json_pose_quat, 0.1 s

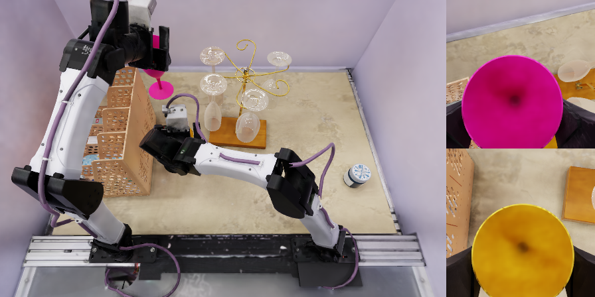R 318 140 135, 86 7 -51, 7 -100 -1, 81. L 441 193 369, 83 -21 -52, -25 -97 0, 82. Camera -112 9 859, 48 0 -88, 0 -100 0
{"right": {"position": [0.318, 0.140, 0.135], "rotation": [0.022, -0.869, -0.030, -0.493], "gripper": 0.081}, "left": {"position": [0.441, 0.193, 0.369], "rotation": [0.062, 0.866, -0.108, 0.484], "gripper": 0.082}}

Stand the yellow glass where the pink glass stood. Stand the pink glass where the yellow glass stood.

{"right": {"position": [0.321, 0.135, 0.128], "rotation": [0.011, -0.867, -0.036, -0.497], "gripper": 0.065}, "left": {"gripper": 0.065}}
